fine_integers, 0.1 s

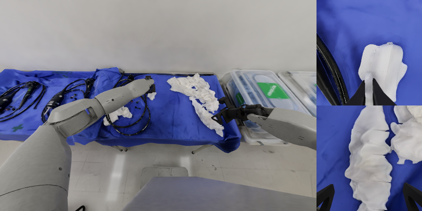R 464 -324 128, 42 26 -87, 53 -85 1, 88. L 730 145 58, 46 8 -89, 8 -100 -4, 9. Camera 160 62 716, 54 0 -84, 0 -100 -1
46375,-32410,12848,-28008,-8076,-7380,8848,72966,14475,5770,-29900,-1036,-7278,890

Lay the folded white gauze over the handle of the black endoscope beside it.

46376,-32409,12848,-28005,-8085,-7395,9000,73707,15165,7570,-29353,-3744,-7793,0
